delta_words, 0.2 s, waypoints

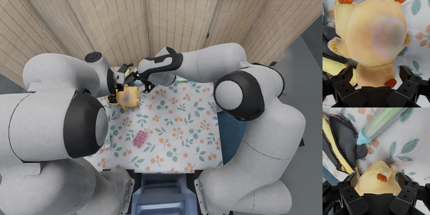R -147 791 474, -59 81 -8, 67 43 -60, 75. L -277 782 409, -1 100 0, -1 0 -100, 85. Camera 873, -1 92 39, 100 1 0

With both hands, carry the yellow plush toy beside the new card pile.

R left 6 down 11 away 1 tipaway 0 close 1 L right 1 down 9 away 1 tipaway 0
